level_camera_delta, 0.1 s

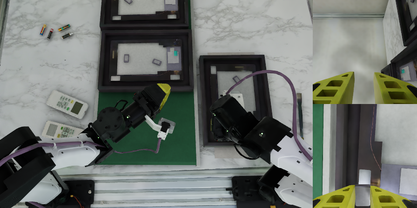R 168 790 187, -13 92 37, 99 12 4, 15. L 10 691 260, 76 3 65, -3 100 -1, 20. Camera 856, -2 95 30, 100 3 0

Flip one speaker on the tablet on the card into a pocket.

R496506506503498500494 L500500500500500500501
